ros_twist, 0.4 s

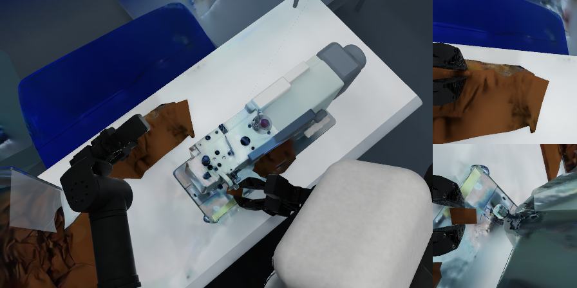R 271 -43 22, 61 42 -67, 56 -83 0, 26. L 582 95 47, 31 -42 -85, -94 -1 -33, 9. Camera 180 108 1071, 22 -17 -96, -62 -78 0

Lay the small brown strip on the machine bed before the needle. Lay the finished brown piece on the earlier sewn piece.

right_twist: {linear: {x: 0.006, y: 0.015, z: -0.007}, angular: {x: 0.00, y: 0.00, z: 0.00}}
right_gripper: {position: 0.000}
left_twist: {linear: {x: 0.018, y: 0.009, z: -0.005}, angular: {x: 0.00, y: -0.02, z: 0.00}}
left_gripper: {position: 0.000}
